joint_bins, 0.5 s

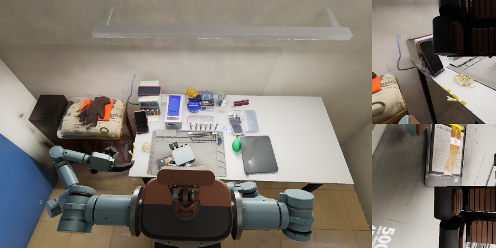R joints 129 -108 -19 55 -46 -69 -71, 372 71 42, -3 5 -100, -100 4 3, 116, tips -77 -51 121, -110 -180 110, -87 -194 105, -14 -81 61, 5 -92 53. L joints -92 -52 -125 80 -105 -131 -17, 352 411 125, 92 -2 -39, -1 -100 2, 147, tips -81 47 121, -118 210 87, -92 222 82, -12 82 61, 8 92 53. Camera -177 -11 1271, 54 2 -84, 3 -100 -1

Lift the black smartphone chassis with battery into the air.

127 129 124 121 125 132 137 185 128 124 127 132 134 131 131 134 131 128 128 128 128 128 128 128 128 128 128 128 128 128 254 128 128 128 128 128 128 128 128 128 128 128 128 128 128 128
